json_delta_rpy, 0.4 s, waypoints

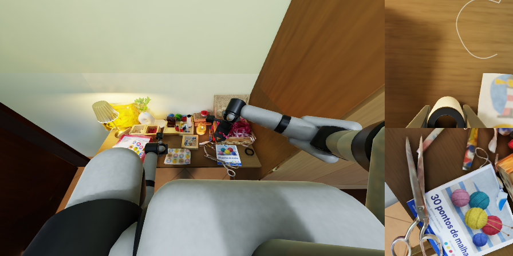R 479 -106 206, 6 12 -99, 89 -46 0, 89. L 475 270 42, 52 5 -85, 9 -100 0, 20. Base. Camera 64 58 706, 69 0 -73, 2 -100 1

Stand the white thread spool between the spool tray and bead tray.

{"right": {"position": {"x": -0.2, "y": -0.1, "z": -0.1}, "grip": 1.00}, "left": {"position": {"x": 0.0, "y": 0.3, "z": 0.0}, "rotation": {"roll": 0.0, "pitch": 0.0, "yaw": 0.1}, "grip": 0.13}, "base": {"forward": -0.1, "left": 0.0, "turn_left": 0.0}}
